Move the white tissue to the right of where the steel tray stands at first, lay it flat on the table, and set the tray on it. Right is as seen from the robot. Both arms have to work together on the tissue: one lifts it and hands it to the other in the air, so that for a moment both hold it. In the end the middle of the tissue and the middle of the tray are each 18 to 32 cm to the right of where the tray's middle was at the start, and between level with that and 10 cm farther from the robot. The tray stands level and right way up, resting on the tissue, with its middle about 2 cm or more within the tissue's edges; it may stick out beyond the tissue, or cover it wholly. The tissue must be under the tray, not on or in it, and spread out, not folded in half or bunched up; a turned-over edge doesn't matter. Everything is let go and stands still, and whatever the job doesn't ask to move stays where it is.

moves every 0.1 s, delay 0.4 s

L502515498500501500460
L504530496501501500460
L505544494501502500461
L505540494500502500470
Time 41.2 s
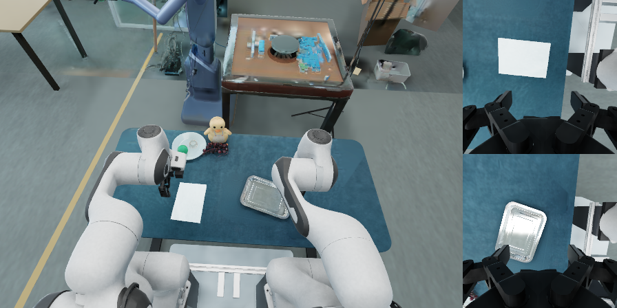C556 R561727361501600502498502400085e557645241 L436732362500600496500496400085e433644247

L507543493500503500480
L509545494501503500489
L510550494501504500500
L509540495501503500500
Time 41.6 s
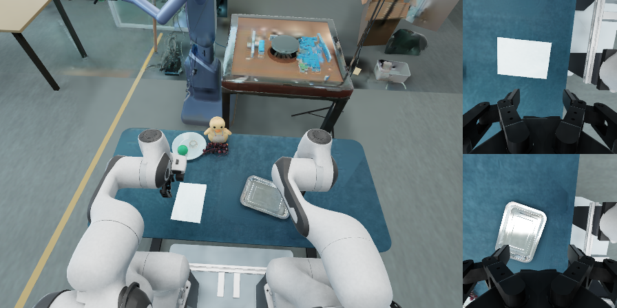C556 R561727361501600502498502400085e557645241 L436737362500600497500497400058e433643247

L509542494501503500500
L510544494501504499500
L511549493501504499500
L509540493500503499500
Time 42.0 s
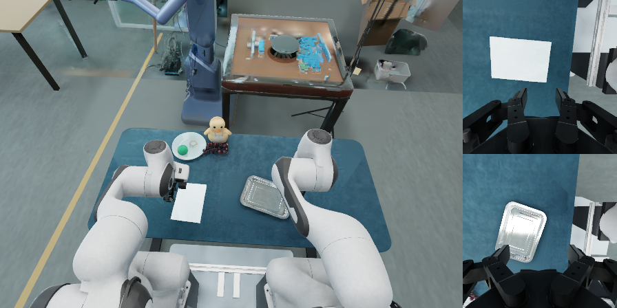C556 R561727361501600502498502400085e557645241 L437749360500600497498497400043e433642250

L510542493500503499500
L510544494500503499500
L511550494501504499500
L510541493500503499500
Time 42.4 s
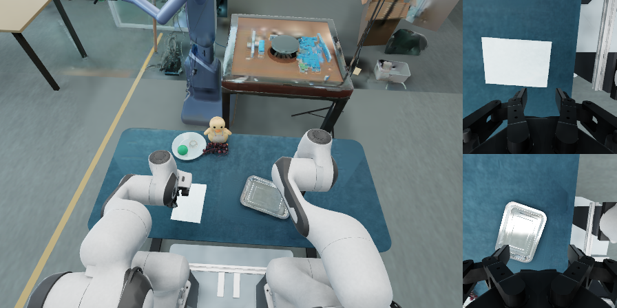C556 R561727361501600502498502400085e557645241 L438760359499600498496498400043e433640255

L510543492499503499500
L510545493500503499500
L511550493500503499500
L510541492500503499500
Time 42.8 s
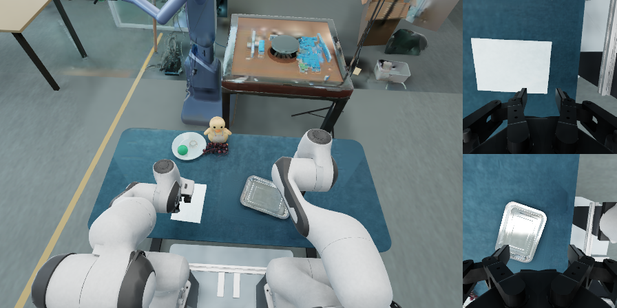C556 R561727361501600502498502400085e557645241 L439771357499600500494499400043e433638264

L509541492
L509538494
L508536495
L508534494499502499500
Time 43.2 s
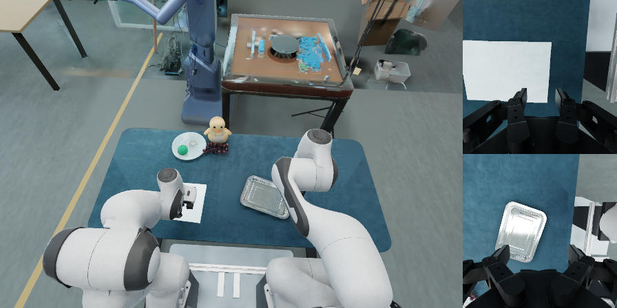C556 R561727361501600502498502400085e557645241 L440782356499600501492500400043e434636276

L507527495
L506523496
L505519498
L505517500
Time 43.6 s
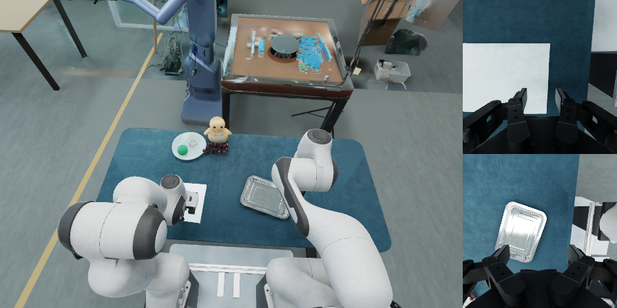C556 R561727361501600502498502400085e557645241 L441791355500600501490501400043e435636290

L504516501
L504516501
L504516501
L504516501
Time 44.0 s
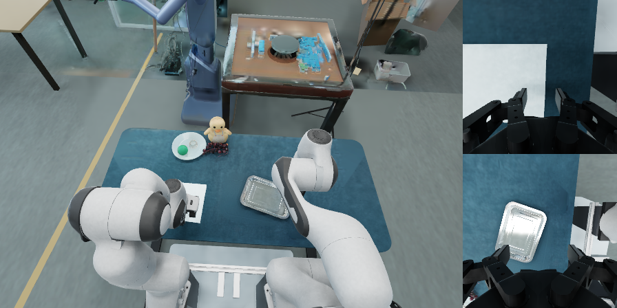C556 R561727361501600502498502400085e557645241 L442797353500600500490500400043e436638299

L503513501
L502510501
L502507501
L503505501
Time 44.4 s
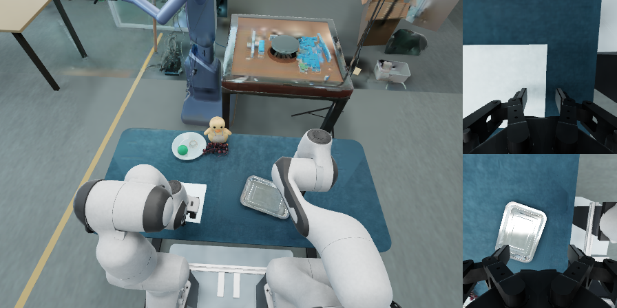C556 R561727361501600502498502400085e557645241 L442800353500600500489500401043e436639304

L503504500
L503504500
L502504500
L502503500
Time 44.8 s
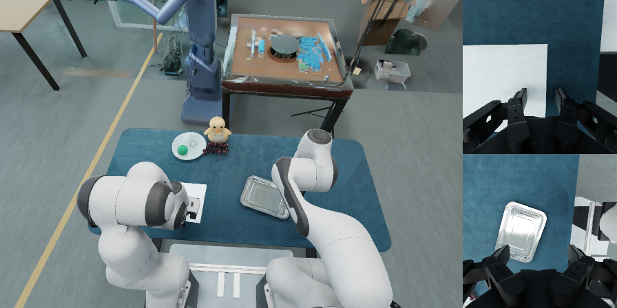C556 R561727361501600502498502400085e557645241 L442802354500600500489500401043e436640307

L501502500
hold
hold
hold
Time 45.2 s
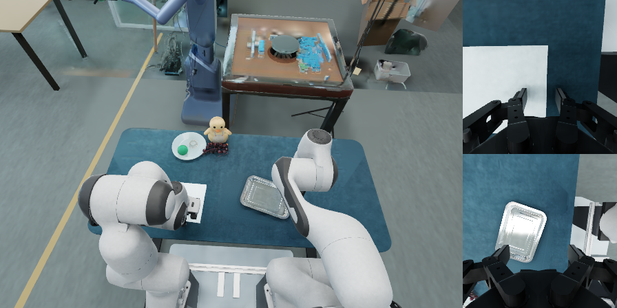C556 R561727361501600502498502400085e557645241 L443802354500600500489500401043e436640308

L500500500500500500460
L500500500500500500460
L500500499500500500461
L499501496499500500470
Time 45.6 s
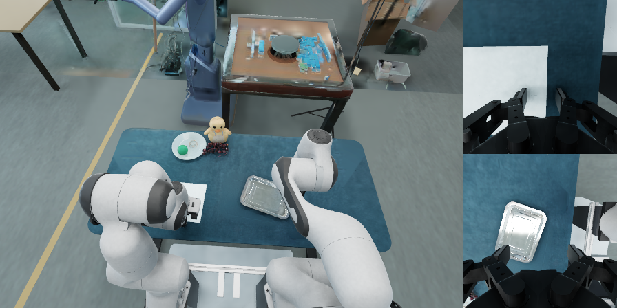C556 R561727361501600502498502400085e557645241 L443803354500600500489500401043e436641309

L499502494499500501479
L499502495499500500488
L500502496499500500491
L500502496499500500491
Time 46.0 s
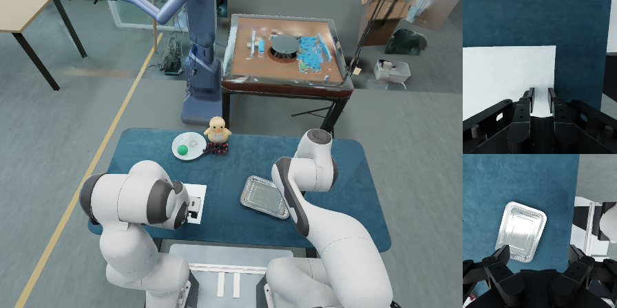C556 R561727361501600502498502400085e557645241 L443802355500600501489501401016e436641309

L500502496499500500491
L500502496
L500502496
L500502496
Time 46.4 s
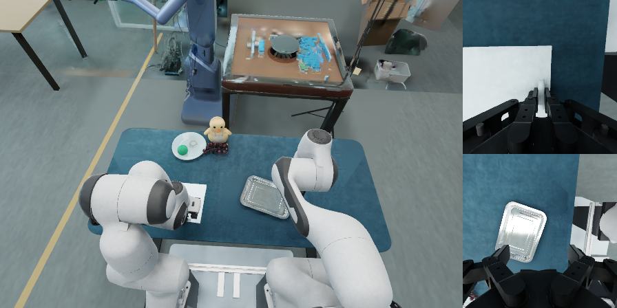C556 R561727361501600502498502400085e557645241 L443802355500600501489501401009e436641308

L500502496
L500502496
L500502496
L500502496
L500502496
L500502496
L500502496
L500502496
L500502496
L500502496
L500502496
L500502496
L500502496
L500502496
R487501506500500504470 L502489503
R474502512500500509470 L504475509
R465502516500500512474 L506465514499499500491
R459504519500499514483 L507453522
R457504521500499514493 L506444528
R459504520500499514500 L505442528
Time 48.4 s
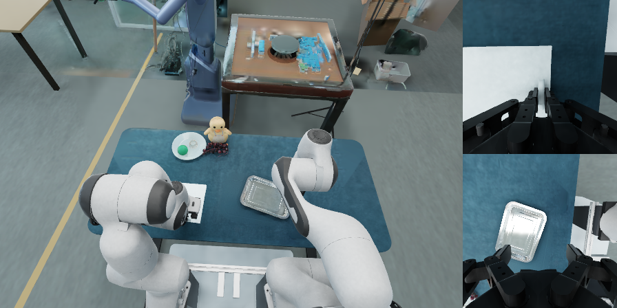C556 R560727362499600502498502400076e557645242 L443802354500600500489500401009e436640307

R458504521499499515500 L506440528503500500491
R457504521499499516500 L508440526
R459504521499499515500 L508443524
R459504521500499515500 L510443524502499499491
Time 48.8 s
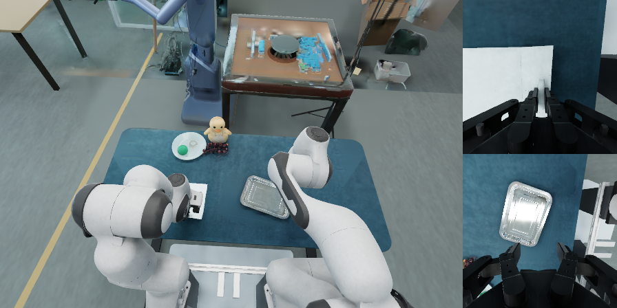C556 R549727367488599504498504400055e559643246 L445794358499600498491498400009e436638299

R458504522500499515500 L512443524
R460504521500499515500 L513446523501498499491
R459504521500498515500 L516446525
R459504522500498515500 L518447526
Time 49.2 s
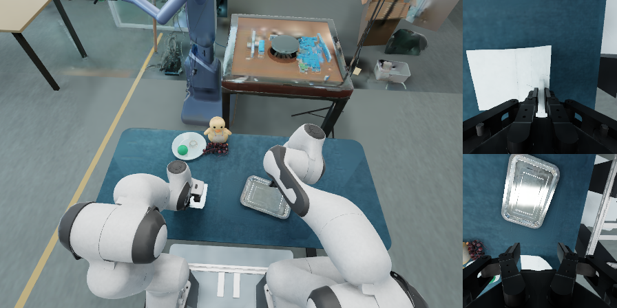C556 R537728372474596504497504400055e561640252 L447781365499600499490499400009e435636287

R460504522500498514500 L519449525501498499491
R460504522500499514500 L522450527
R458504523500499515500 L524451528
R460504522500499514500 L524454527501498498491
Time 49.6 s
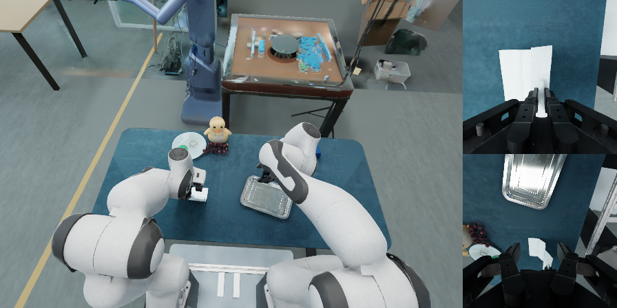C556 R525729378460592505496504400055e562638259 L449770372499600499491499400009e435636281

R460505523500499514500 L527457529
R459505524501499514500 L529460531
R460505523501499514500 L529464531500498499491
R460506523501499514500 L531465532
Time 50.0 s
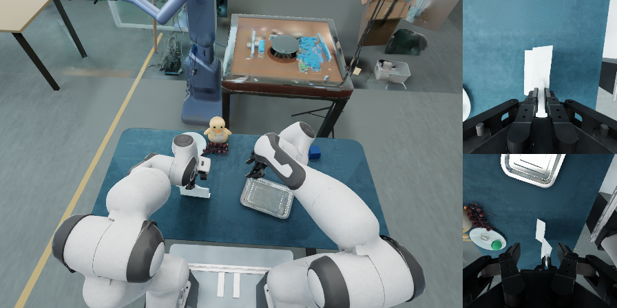C556 R514729383448585506496504400055e562637267 L455759380498600500492500400009e435636280

R459506524501499514500 L532465534499498499491
R461506524501499513500 L530465533
R464513520501499509500 L521471524
R467520515501500505500 L512477515
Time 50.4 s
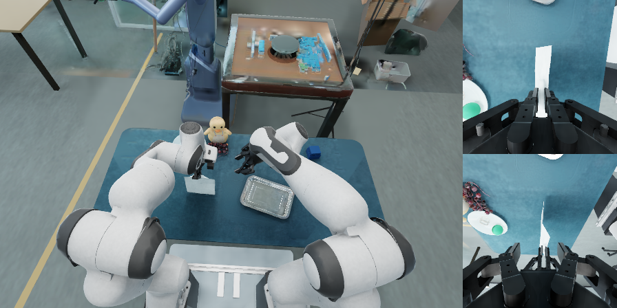C556 R502730389436577506496504400055e561636276 L462750388499600501493501400009e436636283

R470524511 L504483507
R473524507 L501484502
R476521506 L500484501
R483515506 L500483501
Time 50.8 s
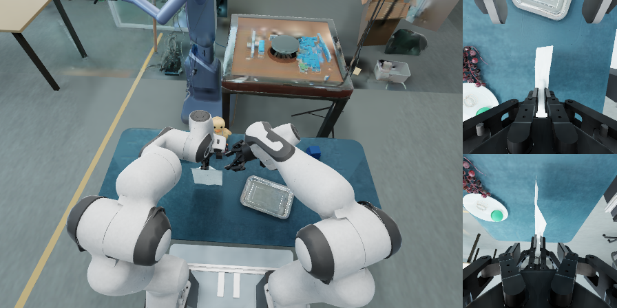C556 R491731394427568506496504400055e558636285 L470745395500600500494500400009e438636289

R486512506 L500484501
R488510506 L499487500
R488510505 L498492498
R487510504 L498496497
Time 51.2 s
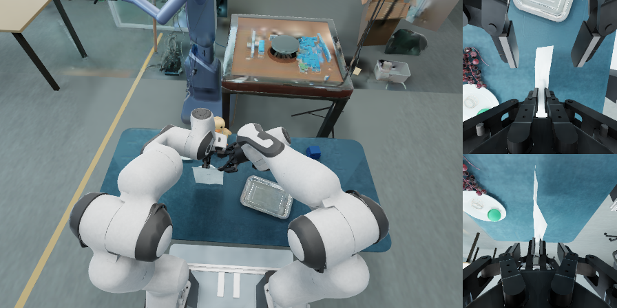C556 R485737395427568506496504400055e555637291 L471745396500600499494499400009e438637291

R487510504 L498500497
R487510504 L499502498
R488510504 L499504498
R491509504 L499504498
